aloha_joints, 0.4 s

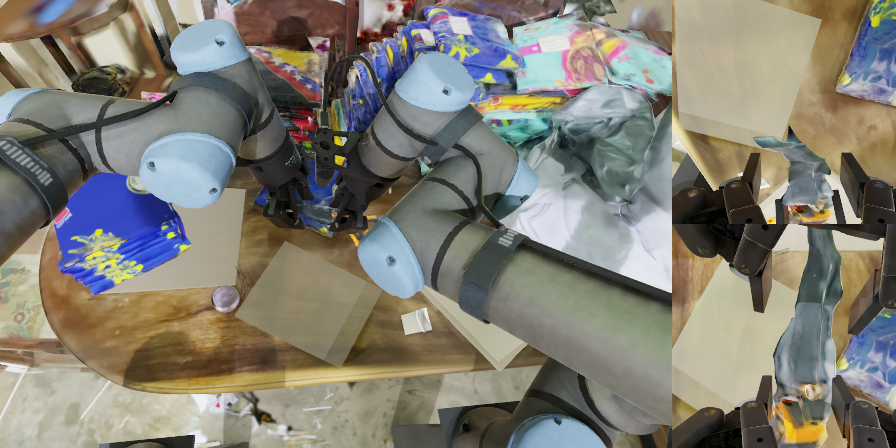R joints -49 -83 -121 -52 104 -45, 395 -52 215, 2 34 -94, 100 -5 0, 41. L joints -102 -88 -109 -75 74 -86, 402 6 228, -9 -27 -96, 96 -29 -1, 55. Camera 77 -3 766, 48 -8 -87, -9 -100 4
[-1.776, -1.544, -1.897, -1.304, 1.286, -1.494, 0.63, -0.851, -1.441, -2.113, -0.910, 1.822, -0.785, 0.47]

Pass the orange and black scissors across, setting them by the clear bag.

[-1.777, -1.545, -1.897, -1.303, 1.286, -1.494, 0.14, -0.851, -1.441, -2.113, -0.910, 1.822, -0.785, 0.23]
